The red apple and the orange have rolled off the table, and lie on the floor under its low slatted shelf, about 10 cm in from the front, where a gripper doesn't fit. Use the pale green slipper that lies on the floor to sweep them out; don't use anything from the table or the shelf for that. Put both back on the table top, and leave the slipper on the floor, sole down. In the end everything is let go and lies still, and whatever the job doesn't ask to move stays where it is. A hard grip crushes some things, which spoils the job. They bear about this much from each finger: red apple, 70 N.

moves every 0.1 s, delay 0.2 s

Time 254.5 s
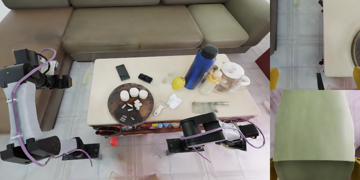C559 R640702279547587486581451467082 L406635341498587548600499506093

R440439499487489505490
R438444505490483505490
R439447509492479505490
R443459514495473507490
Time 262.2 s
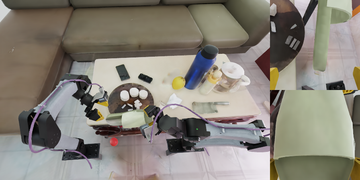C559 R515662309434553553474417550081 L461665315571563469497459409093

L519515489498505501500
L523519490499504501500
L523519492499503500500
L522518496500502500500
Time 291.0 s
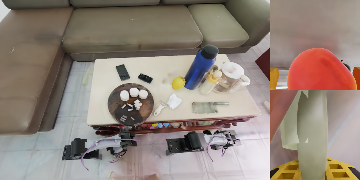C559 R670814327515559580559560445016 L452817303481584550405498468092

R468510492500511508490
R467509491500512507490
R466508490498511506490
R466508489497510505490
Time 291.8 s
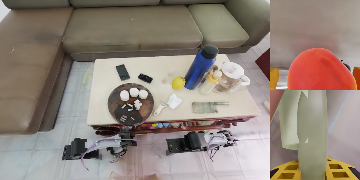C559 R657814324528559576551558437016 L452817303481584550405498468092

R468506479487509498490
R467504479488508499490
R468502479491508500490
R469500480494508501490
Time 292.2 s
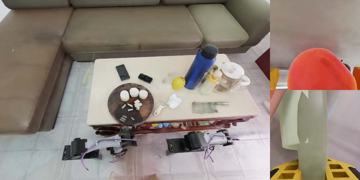C559 R649813320535564569552548429016 L452817303481584550405498468092

R470499481497507502490
R471498482500507503490
R473498484502506502490
R479499489502504501490
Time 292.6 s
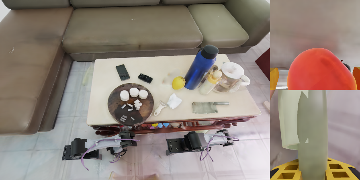C559 R644813315540568561547542422016 L452817303481584550405498468092

R482499489502505501490
R483499489502506501490
R484498488502506501490
R485498488502506500490
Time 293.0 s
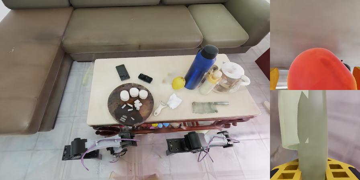C559 R640812312540570559544542421016 L452817303481584550405498468092

R486498488502506500490
R487498489502506500490
R488498493503504499490
R489498497503503499490
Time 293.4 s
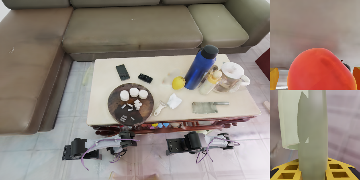C559 R637812309542571557539542418016 L452817303481584550405498468092

R489498500503501499490
R490497501503500499490
R489497502503500499490
R489497502503499499490
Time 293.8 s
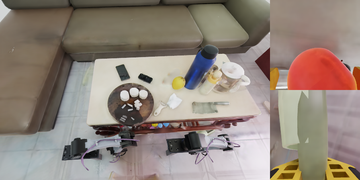C559 R637812307544571555536542417016 L452817303481584550405498468092

R490498502503499499490
R492498503503498500490
R493498505503498500490
R494498506503497501490
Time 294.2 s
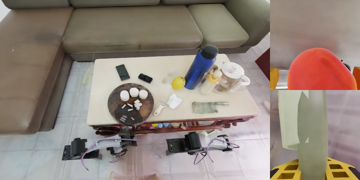C559 R636812306546571554535541416016 L452817303481584550405498468092

R495498506503497501490
R497498505503497501490
R498499505502498500490
R499499504
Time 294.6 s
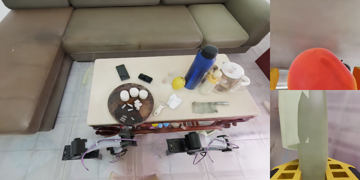C559 R635812306546571554535542416016 L452817303481584550405498468092

R500500502
hold
hold
hold
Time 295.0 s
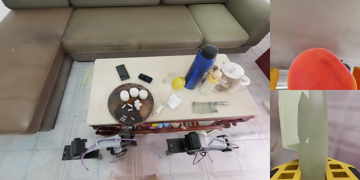C559 R634812306545570556535544417016 L452817303481584550405498468092

hold
R502499497
R503499495
R504497488
R505496481
R508494475497497499490
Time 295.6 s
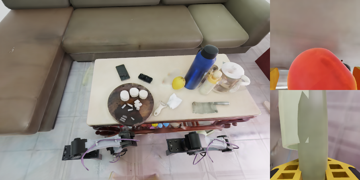C559 R634811306545569556535544418016 L452817303481584550405498468092

R513492473493493497490
R526490469487487493490
R535488467482482490490
R544487463479478488490
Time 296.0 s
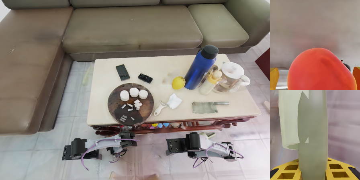C559 R635811298545571554534542416016 L452817303481584550405498468092

R549487461476475487490
R552488459475473488490
R555489457474473488490
R555488458474472489490
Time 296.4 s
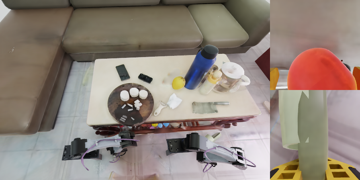C559 R648807288546574549553521418016 L452817303481584550405498468092

R555486459474472490490
R553484463475471491490
R552483466476471492490
R553481470476471492490
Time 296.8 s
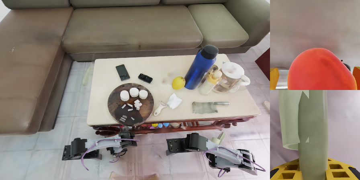C559 R666804278546577544574494433016 L452817303481584550405498468092

R554479472477471492490
R555476477477471491490
R556474482478471490490
R557470489479470489490
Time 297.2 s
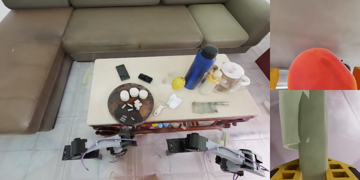C559 R683802270545580540587471459016 L452817303481584550405498468092

R559467497480470489490
R558465508482469488490
R554465516483469488490
R542475523487474492490
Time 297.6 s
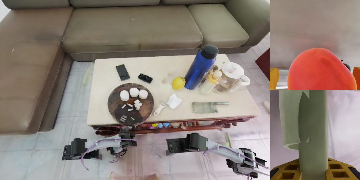C559 R702795267548580537587452491016 L452817303481584550405498468092

R531487529491479497490
R518501530495484502490
R506514530497488506490
R496519526498492509490
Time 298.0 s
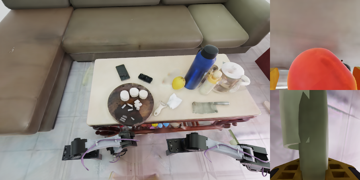C559 R719785272551576539577439518016 L452817303481584550405498468092

R494516522499494509490
R496510516499495507490
R499505512499496506490
R497505510499497506490
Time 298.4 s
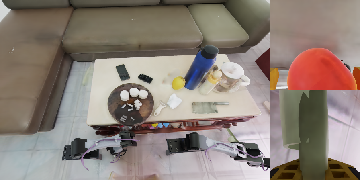C559 R723788280547578542575440527016 L452817303481584550405498468092

R495505509499498506490
R493504507499499506490
R493503505499499505490
R494503504499499505490
